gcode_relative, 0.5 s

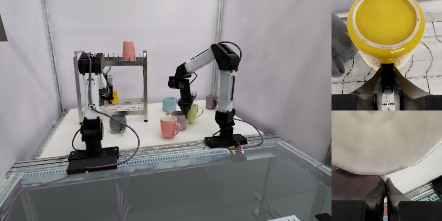R 202 -168 79, 7 -18 -98, -58 -81 11, 3. L 547 248 112, 92 -18 -34, -19 -98 1, 12. Camera -824 188 469, 92 -22 -31, -23 -97 0

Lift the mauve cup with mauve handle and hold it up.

T1 G91 G1 X0.0 Y0.0 Z0.0 A0.0 B0.0 C0.0 S0.0
T2 G91 G1 X0.4 Y3.9 Z-6.6 A1.1 B6.7 C-0.1 S0.0
